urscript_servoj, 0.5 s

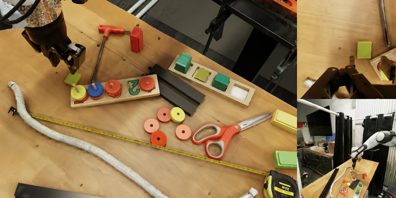R joints -33 52 21 -86 -24 135 -26, 679 -199 67, 0 -2 -100, -39 92 -2, 42. Camera 766 185 555, -31 -34 -89, -74 68 0
servoj([-0.5824, 0.9122, 0.3645, -1.5091, -0.4199, 2.3562, -0.4548])
rq_move(124)

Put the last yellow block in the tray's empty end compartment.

servoj([-0.5973, 0.9324, 0.3791, -1.4972, -0.4122, 2.3525, -0.4790])
